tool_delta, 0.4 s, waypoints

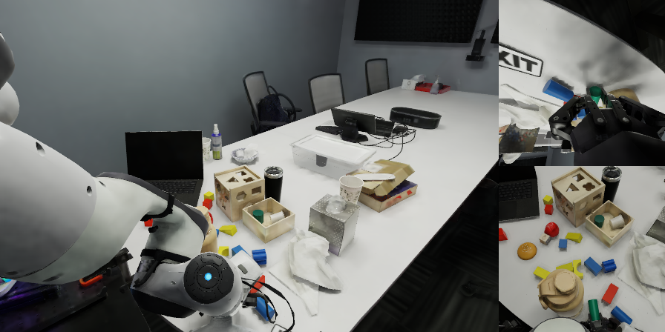R -55 610 466, 2 85 53, -100 0 4, 29. Camera 630, 0 44 90, 100 1 0

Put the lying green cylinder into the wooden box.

R494504440500500500471
